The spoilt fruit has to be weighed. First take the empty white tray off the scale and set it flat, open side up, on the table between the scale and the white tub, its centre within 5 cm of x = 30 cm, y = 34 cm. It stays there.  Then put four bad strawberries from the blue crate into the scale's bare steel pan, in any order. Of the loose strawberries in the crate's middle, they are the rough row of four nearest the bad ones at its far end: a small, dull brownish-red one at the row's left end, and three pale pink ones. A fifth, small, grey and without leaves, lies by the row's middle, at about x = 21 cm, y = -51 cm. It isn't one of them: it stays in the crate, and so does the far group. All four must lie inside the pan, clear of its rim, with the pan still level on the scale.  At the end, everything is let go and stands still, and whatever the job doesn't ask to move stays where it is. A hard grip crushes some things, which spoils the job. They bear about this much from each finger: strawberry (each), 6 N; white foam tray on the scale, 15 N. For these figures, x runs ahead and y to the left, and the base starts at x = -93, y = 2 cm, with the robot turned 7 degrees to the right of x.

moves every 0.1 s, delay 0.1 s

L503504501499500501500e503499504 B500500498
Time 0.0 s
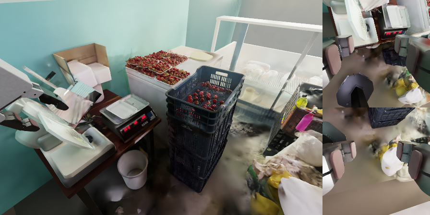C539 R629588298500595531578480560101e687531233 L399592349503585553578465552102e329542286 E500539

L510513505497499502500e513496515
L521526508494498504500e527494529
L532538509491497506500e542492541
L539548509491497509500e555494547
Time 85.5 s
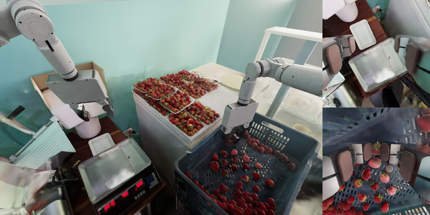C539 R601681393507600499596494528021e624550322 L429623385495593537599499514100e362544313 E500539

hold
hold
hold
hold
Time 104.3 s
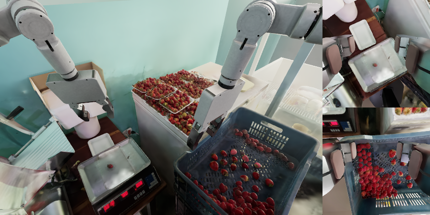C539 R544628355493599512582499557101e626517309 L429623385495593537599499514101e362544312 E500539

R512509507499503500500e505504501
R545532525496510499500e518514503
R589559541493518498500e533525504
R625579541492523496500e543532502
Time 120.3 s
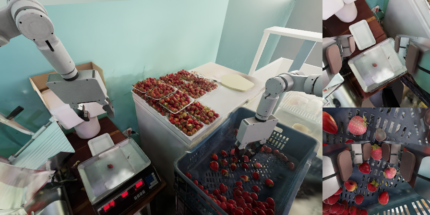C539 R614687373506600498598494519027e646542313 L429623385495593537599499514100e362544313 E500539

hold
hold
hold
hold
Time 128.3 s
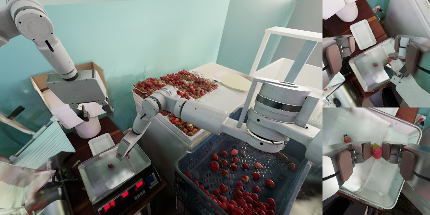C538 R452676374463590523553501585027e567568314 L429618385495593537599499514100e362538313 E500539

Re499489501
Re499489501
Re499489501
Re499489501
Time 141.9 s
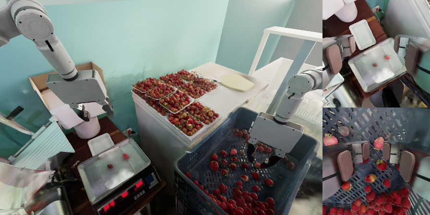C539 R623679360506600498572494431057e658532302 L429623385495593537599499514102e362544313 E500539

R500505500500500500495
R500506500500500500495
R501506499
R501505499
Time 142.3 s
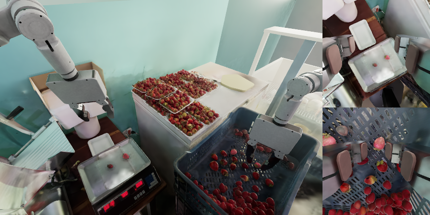C539 R623681360506600498573494431046e658533302 L429623385495593537599499514102e362544313 E500539

R500504500
R500504500
R501504500
R501504500
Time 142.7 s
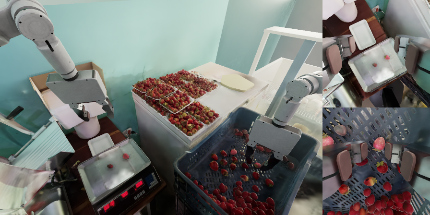C539 R623683360506600498573494431049e658534303 L429623385495593537599499514100e362544313 E500539

R500503500
R500503500
R500502500
R500502500
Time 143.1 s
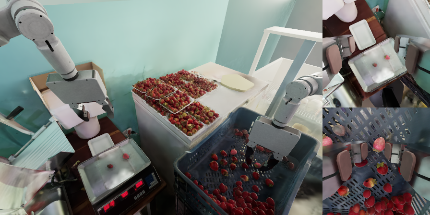C539 R624684360506600498573494431050e658534303 L429623385495593537599499514102e362544313 E500539

R500502500
R500502500
R501503500
R501502500
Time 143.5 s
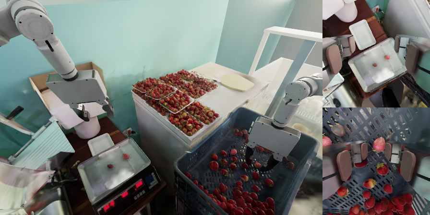C539 R624685360506600498572494431050e658535303 L429623385495593537599499514100e362544313 E500539

R500502499499500500495
R500502500500500500495
R500503500
R500502499
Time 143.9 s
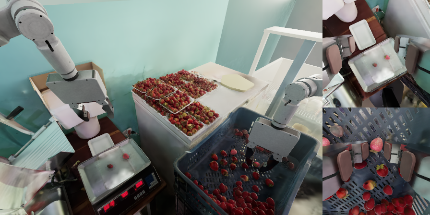C539 R624686360506600498573494431043e658535304 L429623385495593537599499514102e362544313 E500539

R500501500500500500495
R500501500500500500495
R500501500500500500495
R501501500500501500495
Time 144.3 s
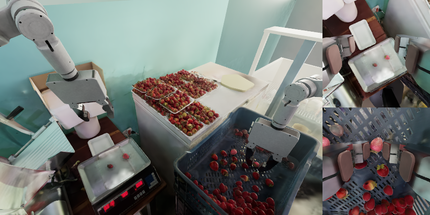C539 R624686360506600498573494431031e658536304 L429623385495593537599499514100e362544313 E500539

R500500500500500500495
R500500500500500500495
R500500500500500500496
R500501500500500500495
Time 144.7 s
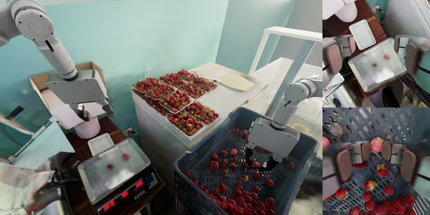C539 R624686360506600498572494431022e658536304 L429623385495593537599499514102e362544313 E500539

hold
hold
hold
hold
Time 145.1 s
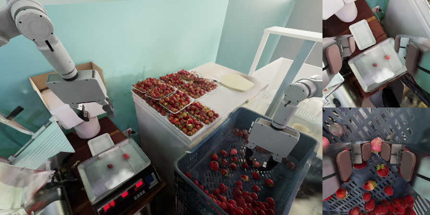C539 R624686360506600498572494431024e658536304 L429623385495593537599499514100e362544313 E500539

hold
hold
hold
hold
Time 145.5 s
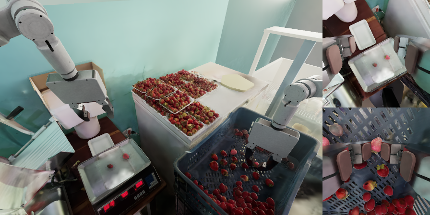C539 R624686360506600498572494431023e658536304 L429623385495593537599499514102e362544313 E500539

hold
hold
hold
hold
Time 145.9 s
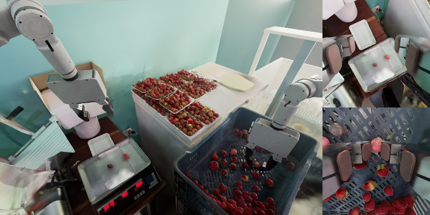C539 R624686360506600498572494431023e658536304 L429623385495593537599499514100e362544313 E500539

hold
hold
hold
hold
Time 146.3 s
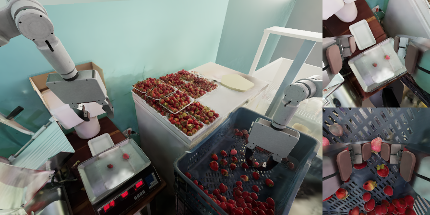C539 R624686360506600498572494431023e658536304 L429623385495593537599499514102e362544313 E500539

hold
hold
hold
hold
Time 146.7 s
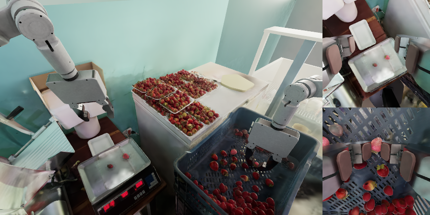C539 R624686360506600498572494431023e658536304 L429623385495593537599499514101e362544313 E500539

hold
hold
hold
hold
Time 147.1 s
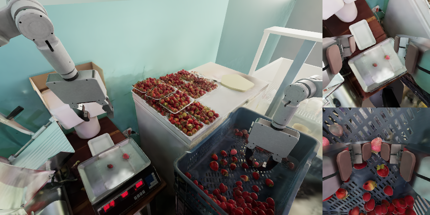C539 R624686360506600498572494431023e658536304 L429623385495593537599499514101e362544313 E500539

hold
hold
hold
hold
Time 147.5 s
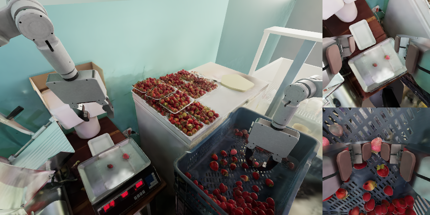C539 R624686360506600498572494431023e658536304 L429623385495593537599499514102e362544313 E500539

hold
hold
hold
hold
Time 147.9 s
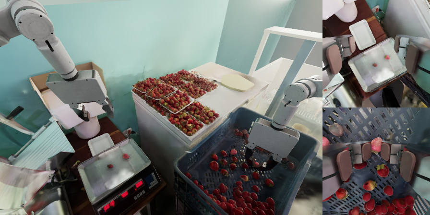C539 R624686360506600498572494431023e658536304 L429623385495593537599499514100e362544313 E500539

hold
hold
hold
hold
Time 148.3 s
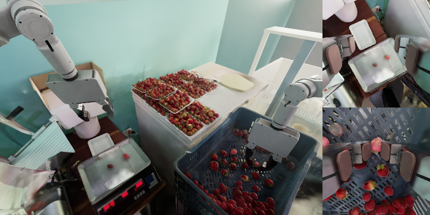C539 R624686360506600498572494431023e658536304 L429623385495593537599499514102e362544313 E500539

hold
hold
R500499500
R500498500
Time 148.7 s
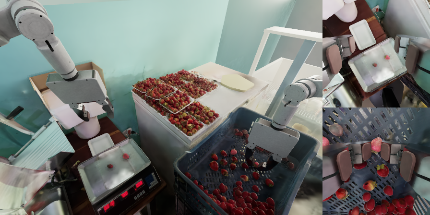C539 R624686360506600498572494431023e658536304 L429623385495593537599499514100e362544313 E500539

hold
hold
hold
hold
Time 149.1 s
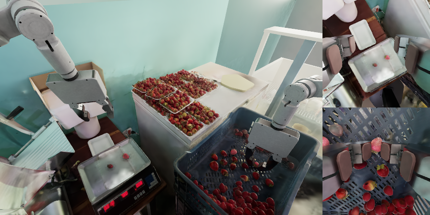C539 R624686360506600498572494431023e658536304 L429623385495593537599499514102e362544313 E500539

hold
hold
hold
hold
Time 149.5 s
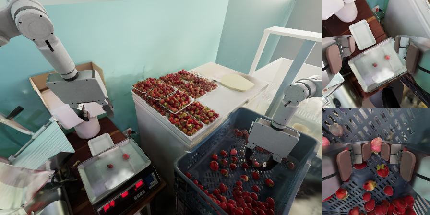C539 R624686360506600498572494431023e658536304 L429623385495593537599499514100e362544313 E500539

hold
hold
hold
hold
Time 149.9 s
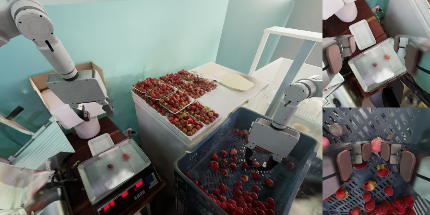C539 R624686360506600498572494431023e658536304 L429623385495593537599499514102e362544313 E500539

hold
hold
hold
hold
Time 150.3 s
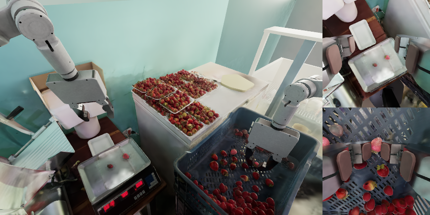C539 R624686360506600498572494431023e658536304 L429623385495593537599499514100e362544313 E500539

hold
hold
hold
hold
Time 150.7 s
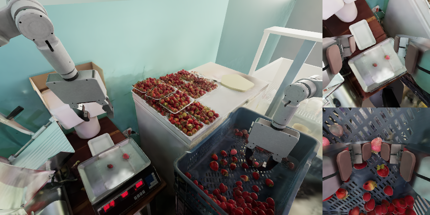C539 R624686360506600498572494431023e658536304 L429623385495593537599499514102e362544313 E500539

hold
hold
hold
hold
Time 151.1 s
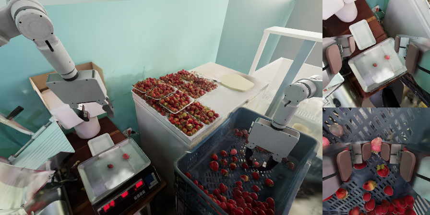C539 R624686360506600498572494431023e658536304 L429623385495593537599499514101e362544313 E500539

hold
hold
hold
hold
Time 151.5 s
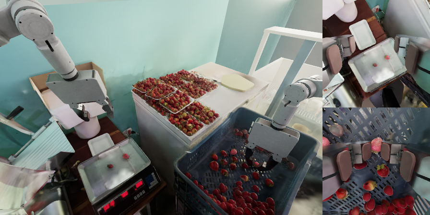C539 R624686360506600498572494431023e658536304 L429623385495593537599499514101e362544313 E500539

hold
hold
hold
hold
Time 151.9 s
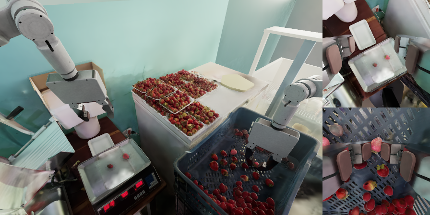C539 R624686360506600498572494431023e658536304 L429623385495593537599499514102e362544313 E500539

R501499500499500500526
R501498500499500500526
R500493500500500499509
R499488500
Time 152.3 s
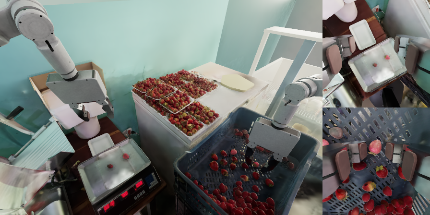C539 R625685360507600497572493431050e658535304 L429623385495593537599499514100e362544313 E500539

R499486501
R499486501
R499486500
R499486500
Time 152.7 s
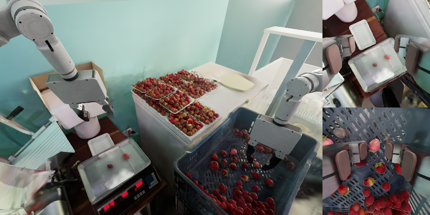C539 R625679360507600498572493431049e657532303 L429623385495593537599499514102e362544313 E500539

R499487501500500501522
R499487501500500501522
R499486500500500500538
R499486500500500500530
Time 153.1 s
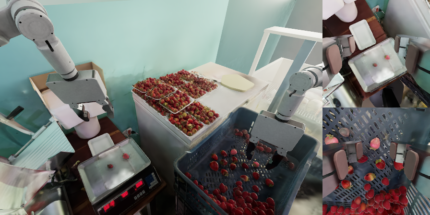C539 R624674360507600498572493431087e658530301 L429623385495593537599499514100e362544313 E500539

R499487501500500500511
R499488501
R499493500
R499498500
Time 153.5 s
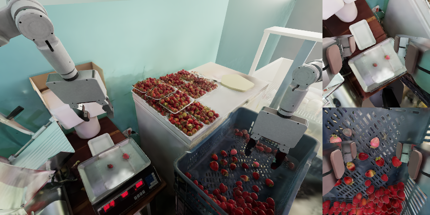C539 R624670360507600498572494431101e658528300 L429623385495593537599499514102e362544313 E500539

hold
hold
hold
hold
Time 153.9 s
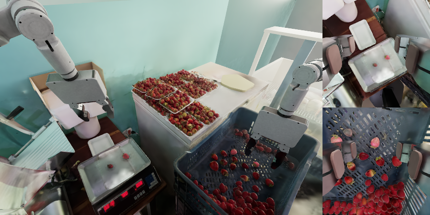C539 R624670360507600498572493431101e658528300 L429623385495593537599499514100e362544313 E500539

hold
hold
hold
hold
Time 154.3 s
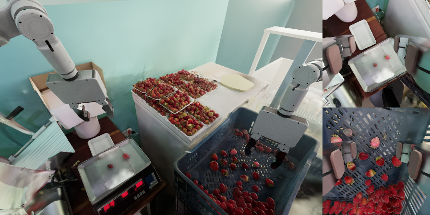C539 R624669360507600498572493431101e658528300 L429623385495593537599499514102e362544313 E500539

hold
hold
hold
hold
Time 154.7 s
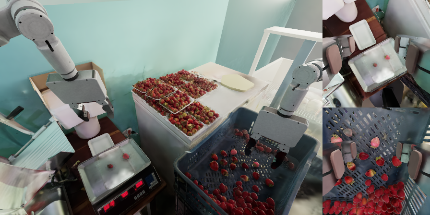C539 R624669360507600498572493431101e658528300 L429623385495593537599499514101e362544313 E500539

hold
hold
hold
hold
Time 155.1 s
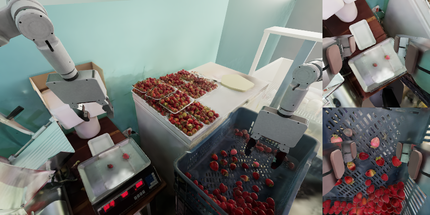C539 R624669360507600498572493431101e658528300 L429623385495593537599499514102e362544313 E500539

hold
hold
hold
hold
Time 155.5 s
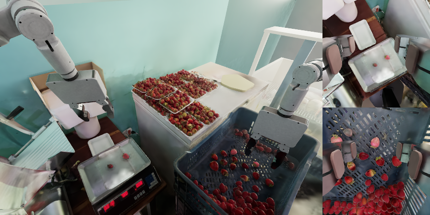C539 R624669360507600498572493431101e658528300 L429623385495593537599499514101e362544313 E500539

hold
hold
hold
hold
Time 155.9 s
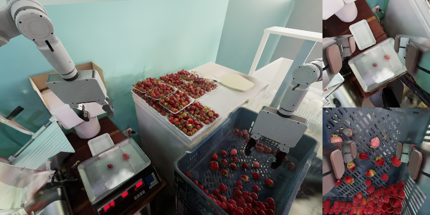C539 R624669360507600498572493431101e658528300 L429623385495593537599499514100e362544313 E500539

hold
hold
hold
hold
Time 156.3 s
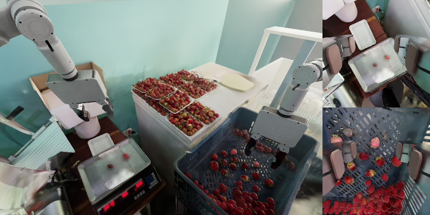C539 R624669360507600498572493431101e658528300 L429623385495593537599499514102e362544313 E500539

hold
hold
hold
hold
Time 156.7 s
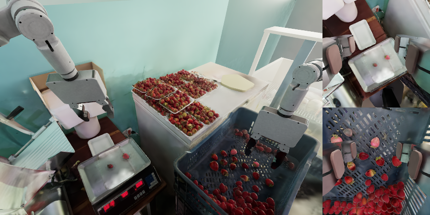C539 R624669360507600498572493431101e658528300 L429623385495593537599499514100e362544313 E500539

hold
hold
hold
hold
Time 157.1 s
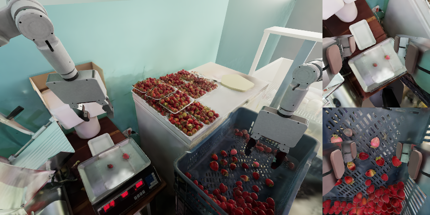C539 R624669360507600498572493431101e658528300 L429623385495593537599499514102e362544313 E500539

hold
hold
hold
hold
